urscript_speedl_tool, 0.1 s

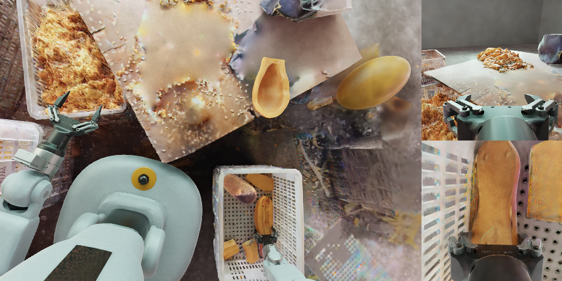R 440 1129 -419, 22 96 20, -97 24 -10, 81. L -293 717 160, 38 25 89, 92 -1 -38, 102. Camera 1162, 14 99 4, 99 -14 0

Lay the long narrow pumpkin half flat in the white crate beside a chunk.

speedl(in_tool([-0.004, 0.007, 0.006, 0.00, 0.00, 0.00]), a=5) # right
rq_move(19) # right
speedl(in_tool([0.000, 0.000, 0.000, 0.00, 0.00, 0.00]), a=5) # left
rq_move(0) # left
